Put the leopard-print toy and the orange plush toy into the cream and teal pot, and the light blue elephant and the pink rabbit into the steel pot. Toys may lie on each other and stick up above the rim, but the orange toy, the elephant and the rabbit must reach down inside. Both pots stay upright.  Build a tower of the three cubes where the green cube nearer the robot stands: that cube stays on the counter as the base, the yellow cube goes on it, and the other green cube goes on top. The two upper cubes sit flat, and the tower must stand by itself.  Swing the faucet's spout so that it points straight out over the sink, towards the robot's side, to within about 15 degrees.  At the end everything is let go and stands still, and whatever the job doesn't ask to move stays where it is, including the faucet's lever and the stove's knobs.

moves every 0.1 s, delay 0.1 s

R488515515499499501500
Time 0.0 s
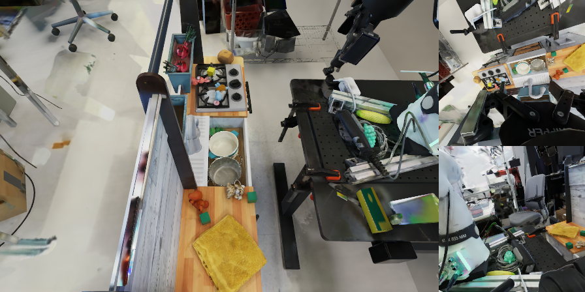C557 R564584365485596524468518407090e689492353

R476530530499497501500
R464546547498496501492
R456557559498495501492
R452562563498494500491
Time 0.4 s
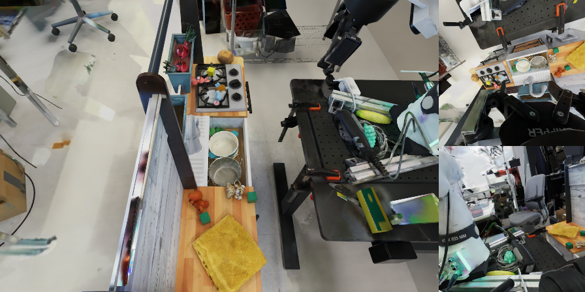C557 R556593374481596522469515406082e679489354

R449564564498493500500
R448564563498493500493
R444562562497493500500
R442562563497493500493
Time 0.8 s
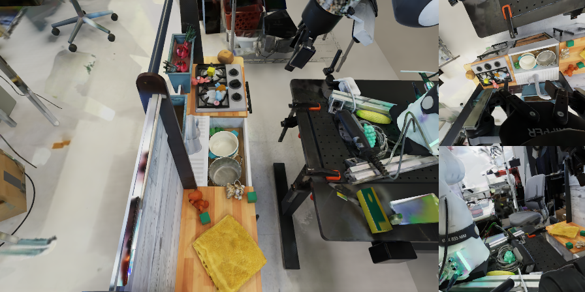C557 R546609389479596519473513405076e657484360

R441563564498492500500
R441564565498492501492
R441565565498492501500
R441565566498492502492
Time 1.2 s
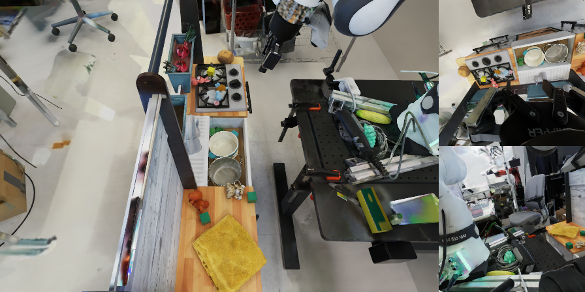C557 R531628408477596514480510403066e628490375

R440565565498493502500
R439564564497493503493
R438564562497493503500
R437563562496493504493
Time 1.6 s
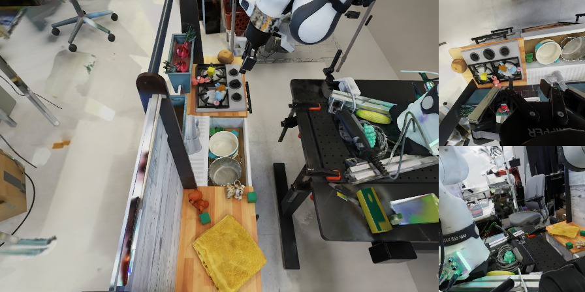C557 R520643424476596512485508401059e611502389

R437563563496493504500
R437564563496494504493
R438564564496494503500
R439564563495494503492
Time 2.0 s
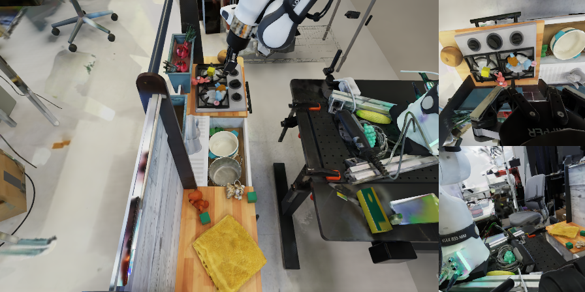C557 R504663444473596507492505400049e600525407

R439563563495494503500
R444556558496495503495
R448551554496495503500
R461535538497497503500
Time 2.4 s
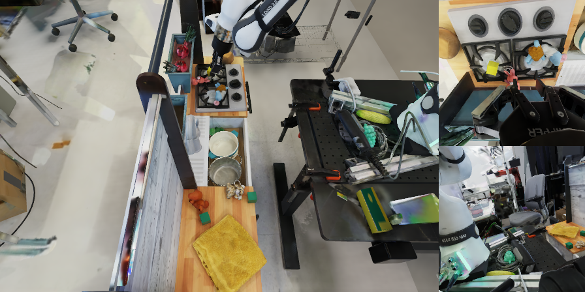C557 R491679459472596503497502400043e595549416

R472521524498498503500
R482509514498499503500
R488501508
R492497505
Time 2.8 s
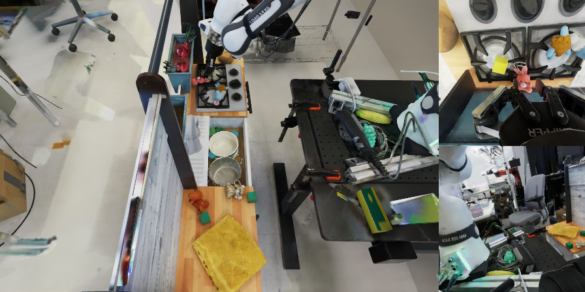C557 R486685464470595502498501400043e594563417

R495497504
R497498503
hold
hold
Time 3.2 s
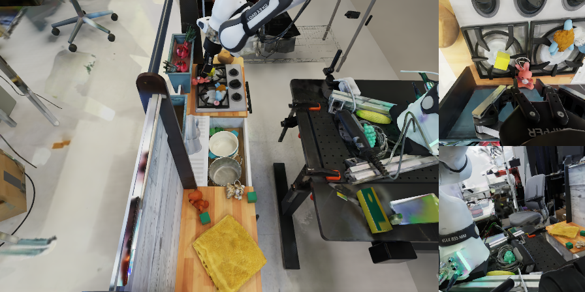C557 R484684465469595500499500400043e594564417

R501502499
hold
hold
hold
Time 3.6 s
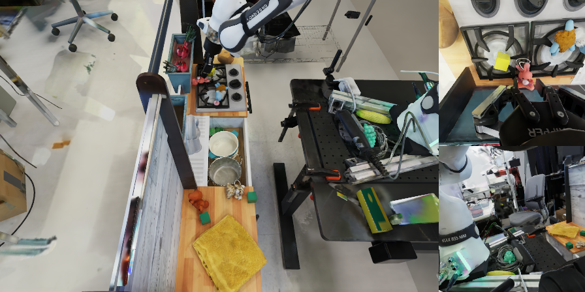C557 R484684465469595500499499400043e594565418

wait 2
R498504498501498503500
R495509496501496507500
R493513494501496509500
R494515494500496510500
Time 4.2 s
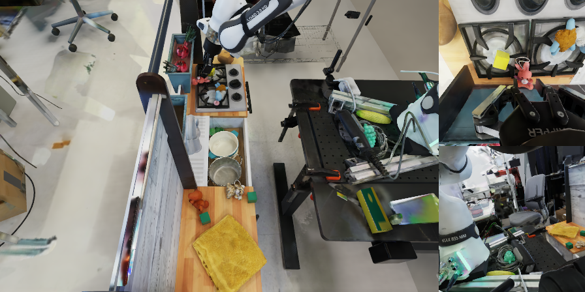C557 R483685464467594499501499400043e594566418

R492522493500497508500
R489527492500498505500
R488524492501499503500
R487519492502500503500
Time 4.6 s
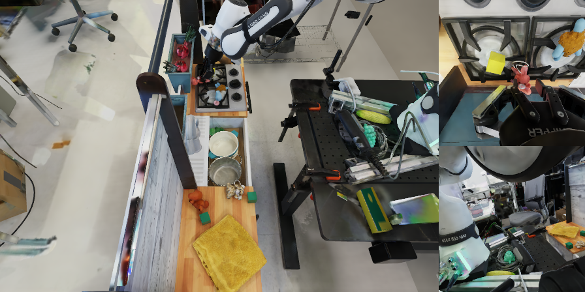C557 R482691462462592496505498400043e595571419

R488513496502500502500
R488508499502500502500
R490505501502501502500
R492505501
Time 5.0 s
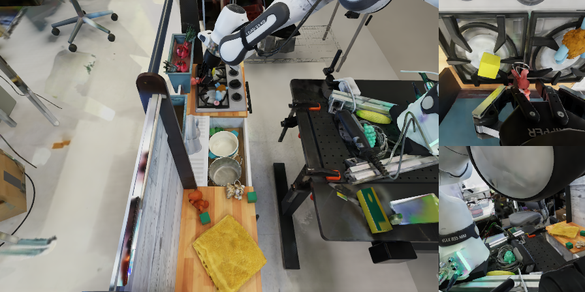C557 R480695461461592497504498400043e594576417

R494504500
R494503499
R495502499
R495501499
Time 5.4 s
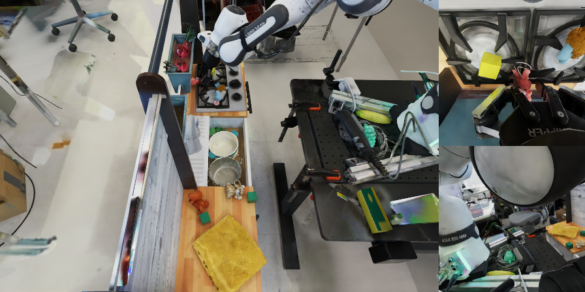C557 R480696461460592497504499400043e594578416

R496501499501500501460
R497501499501500501460
R499500500501500500460
R500500500501500500470
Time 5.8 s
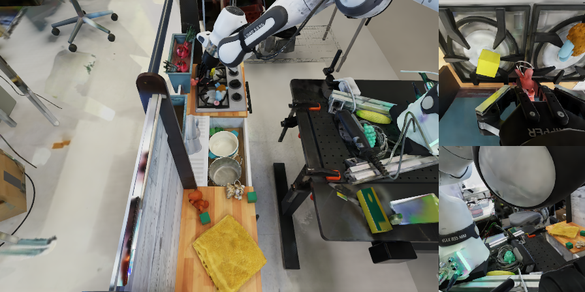C557 R479696461460592497504499400026e594579416

R500500501501500500479
R501499501501500500479
R507485501501500500479
R512471501
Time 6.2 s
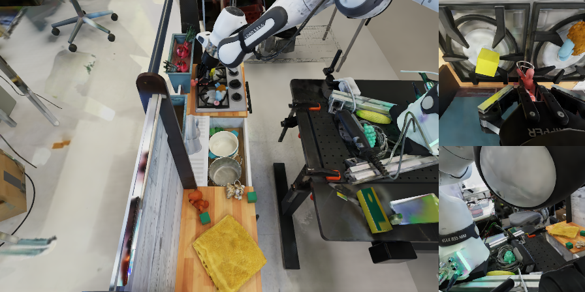C557 R478696461459591498504500400021e594578416

R524449493
R534429485499500497490e515396515
R539430460498500494490e510387503
R543439435498500491490
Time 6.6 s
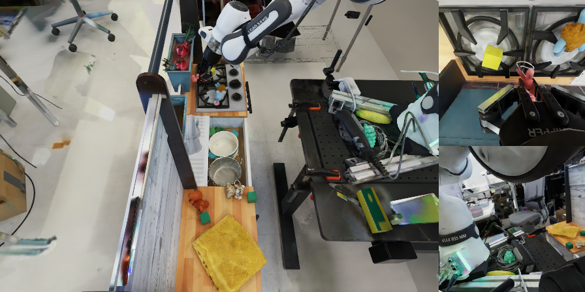C557 R481685460458591499505502400021e594565417

R545460412499501489490
R547478401499501487490
R548490399500502487490
R548495404500502487490
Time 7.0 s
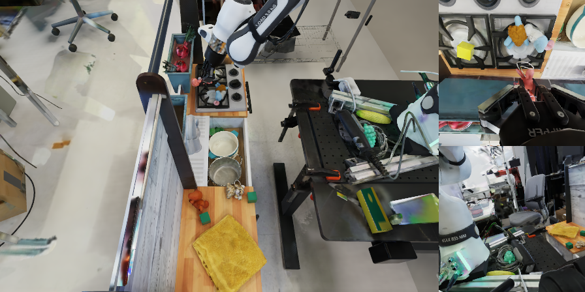C557 R485678438464593498506500400021e592547411

R546496409500503487490
R544497412500503488490
R542498414501503488490
R541500415501503489490
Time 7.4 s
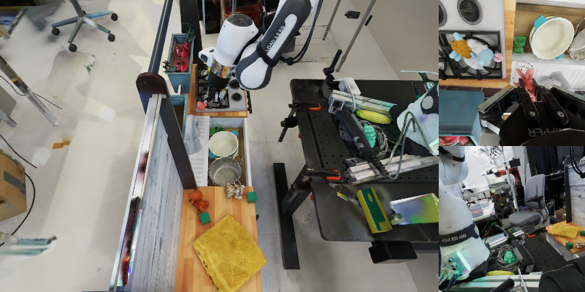C557 R492680409474597498507500400021e585537396

R539503416501503489490
R538506417501503489490
R537509419501503489490
R537512421501503489490
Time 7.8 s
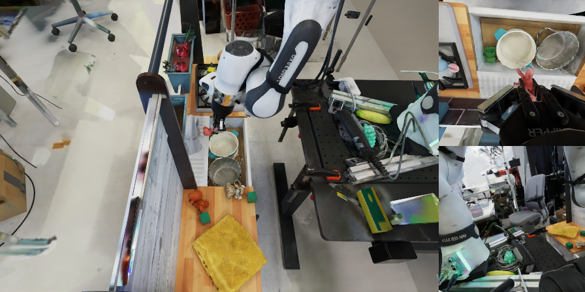C557 R498684382483598499507500400021e581534378

R534525435501503490490
R531538449501503490490
R524552473500503492490
R518561490500503494490
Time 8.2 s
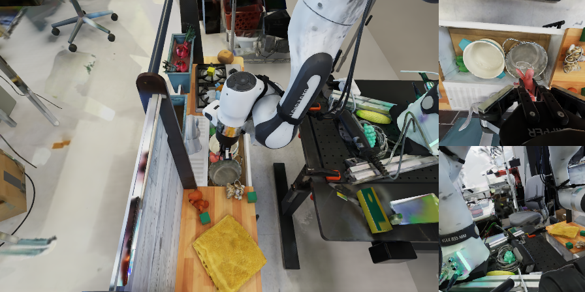C557 R505691360489599499507500400021e578537365

R510565502500503496490
R504566506500503498490
R501559504
R500551501
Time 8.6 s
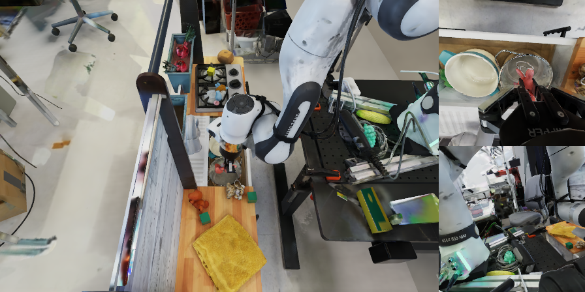C557 R508708359493600500506500400021e575549362

R499533500
R499518500
R500507500
hold
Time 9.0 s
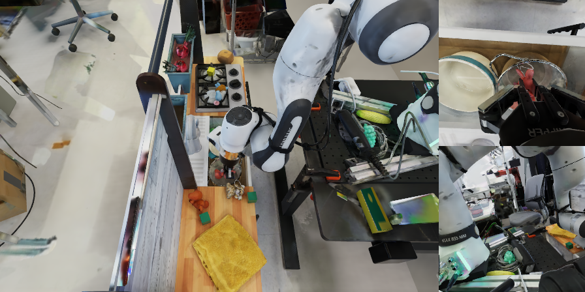C557 R508718359492600500506500400021e573560362

R503500500
R505501500
R505501500
R505501500
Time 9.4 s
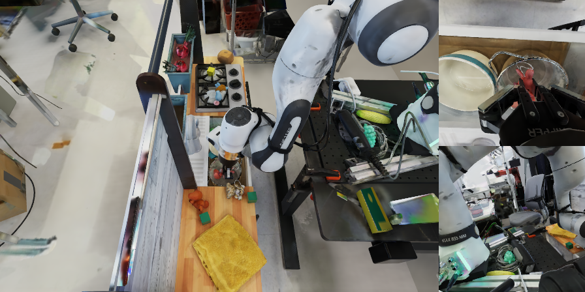C557 R507719359492600500505500400021e573560362

R505500500
R504500500
R504499500
R503499500
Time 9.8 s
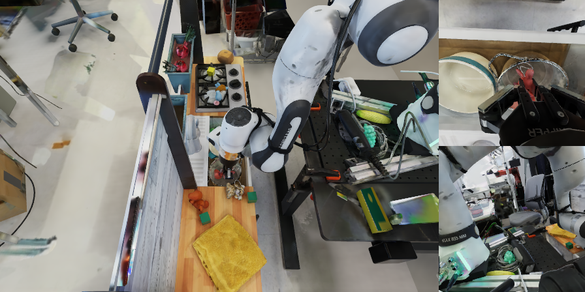C557 R508719359493600500504500400020e573560362

R502499499
R502498499
R501498499
R501498499
R500498500
R500498500
R500498500
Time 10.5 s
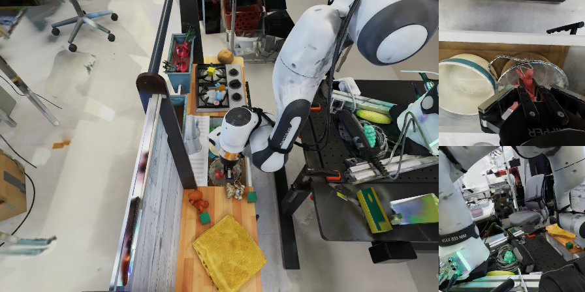C557 R508719359493600499503499400020e573560363

R500498500
R500498500
R500498500
hold
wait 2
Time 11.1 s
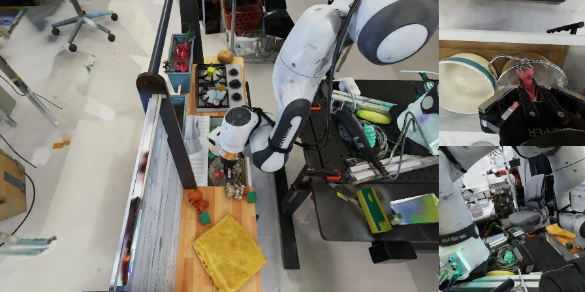C557 R508719359493600499504500400020e573560363

hold
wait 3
R500500500500500500524
R500500500500500500524
R500499500500500500523
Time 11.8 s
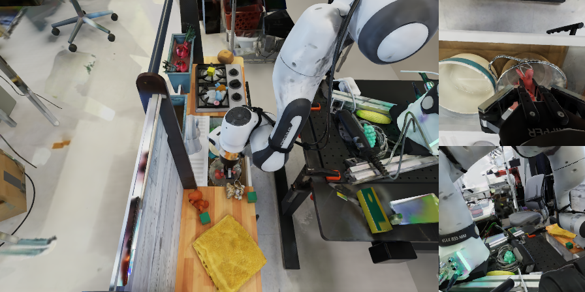C557 R508719359493600499504500400029e573560363

R500499500500500500515
R500484500500500500506
R500468500
R500443500
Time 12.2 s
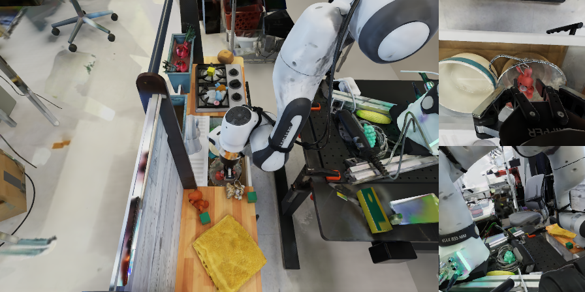C557 R508716359493600499504500400044e574556363

R502424500
R499414492499506501500
R496411483498512502500
R488435465496525506512
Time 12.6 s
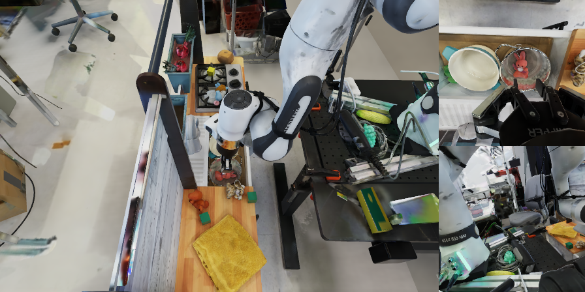C557 R504695358491600499501499400044e577542361

R480460450494535509512
R473487438495542512517
R465505435497545515508
R460513440499544516514
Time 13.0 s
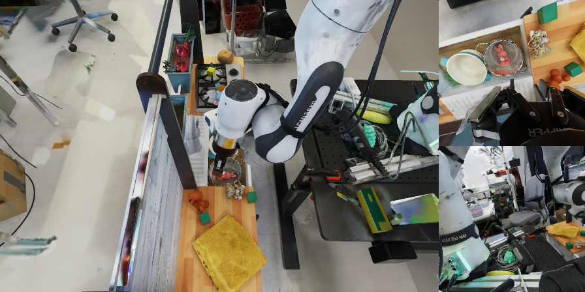C557 R500684345485599497471493405060e581533353

R454517444501542517507
R454517456502534516508
R456515465503528515500
R465513479502517512500
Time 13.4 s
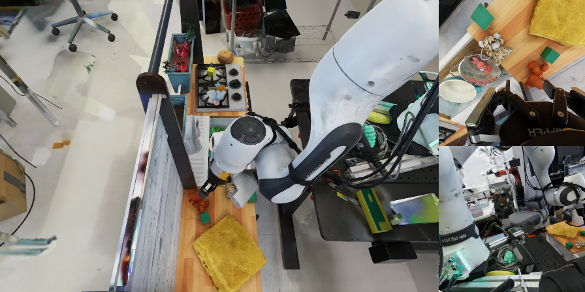C557 R494685328475597506437488423072e584539331

R472510491502510508500
R478508498501505505500
R481505501501503504500
R484504498500502503500
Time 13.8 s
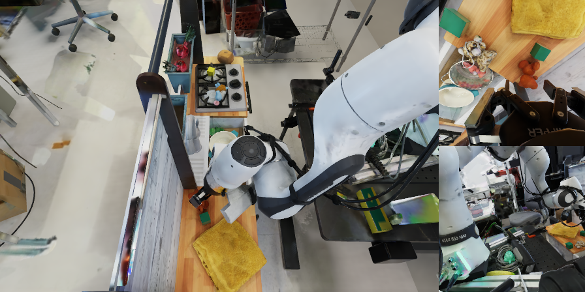C557 R489687326470595511430486430073e586546323

R487504495500501503500
R489504494
R493504495
R496502497
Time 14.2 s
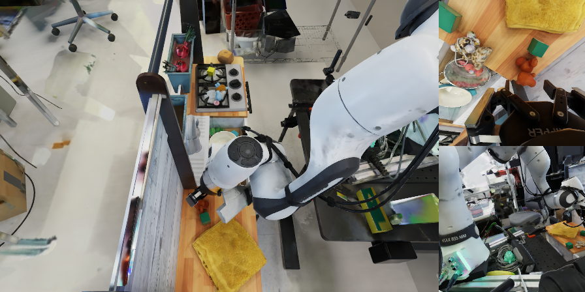C557 R486688325468594511429484431073e586548322

R499501499
hold
R500498502
R501497501
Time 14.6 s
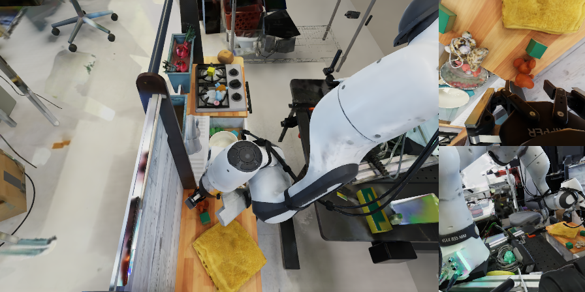C557 R486689324467594511430484431073e586550321

R501498501
R502498500
R502498500
R502498500
R502498500
R502498500
R502498500
R502498500
R502498500
R502498500
R502499500
R502499500
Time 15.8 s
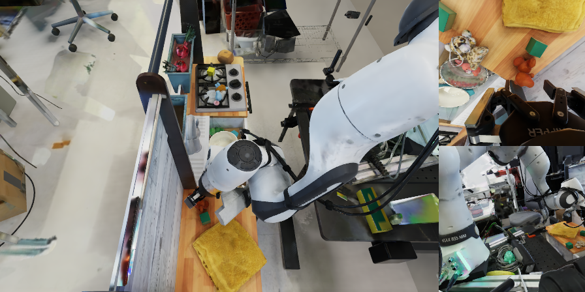C557 R485689324467594512430484431073e586550321

hold
hold
hold
hold
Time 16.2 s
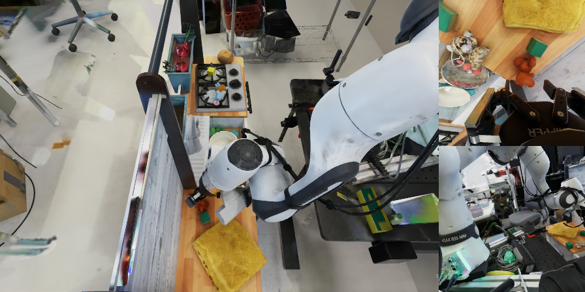C557 R486688324468594512429484431073e586549321

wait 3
R496511500
R493523499500498500500
R490531500
R486538501
R483535502501497501500
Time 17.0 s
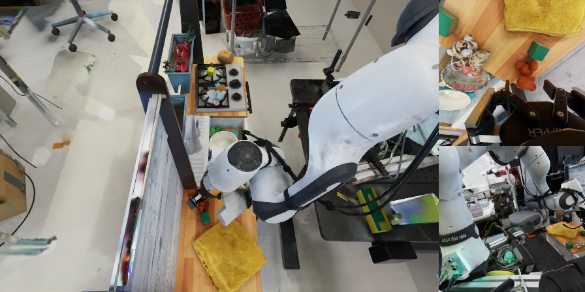C557 R487691324469594511429484431073e586551322

R483531501501497502500
R485523500501497502500
R486516498501498502500
R488512498
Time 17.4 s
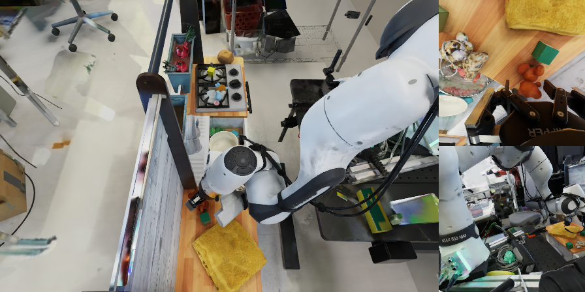C557 R485698325469594511429484431073e584557323

R489509498
R491509499
R492509500
R493508500501498501460
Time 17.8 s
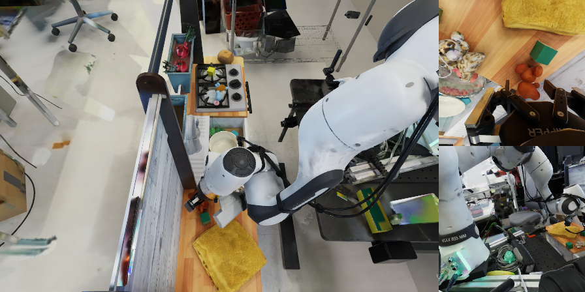C557 R484698324468594510430484430073e584559323

R494506501501498501460
R495503501500499501460
R497499500500500500460
R499497500500500500460
